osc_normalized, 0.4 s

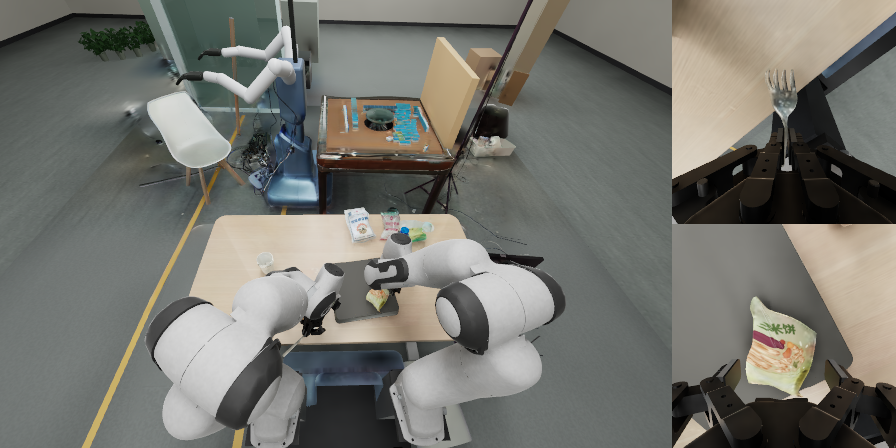R 355 -159 94, -11 5 -99, -42 -91 0, 85. L 184 150 102, -31 31 -90, -71 -71 0, 4. Camera -108 70 1106, 63 -3 -78, -2 -100 3

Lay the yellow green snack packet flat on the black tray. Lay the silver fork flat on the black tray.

[0.007, -0.274, 0.198, -0.027, -0.028, -0.010, -1.00, 0.086, -0.099, 0.047, -0.007, -0.013, 0.013, 1.00]
